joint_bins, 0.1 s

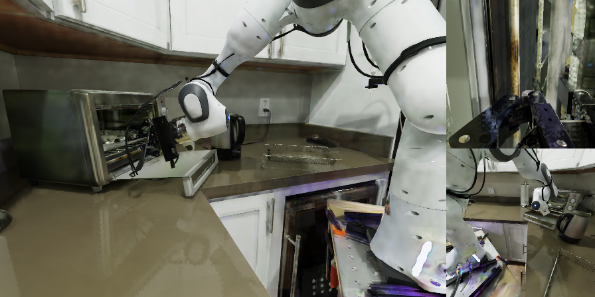R joints -23 33 18 -105 148 149 -76, 788 -49 106, 94 20 -28, 28 5 96, 25. Camera 228 525 264, 35 -91 -23, -93 -37 1

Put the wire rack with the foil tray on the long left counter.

128 128 128 128 128 128 128 70
